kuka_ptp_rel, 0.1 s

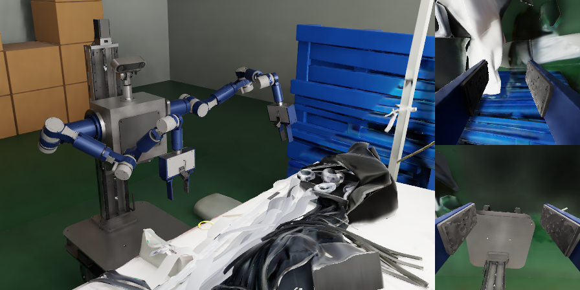R joints -42 131 86 -77 -30 130 11, 453 -38 69, 0 0 -100, 7 -100 0, 79. L joints -83 19 74 -106 -99 84 79, 466 626 145, 20 14 -97, -97 17 -17, 44. Torso joints 277. Base. Camera 1756 -1038 869, -69 64 -34, 68 73 0

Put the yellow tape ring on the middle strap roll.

R: GRIP(77.0)
L: GRIP(42.1)
SET_base({forward 4.2, left -2.7, turn_left -0.03})
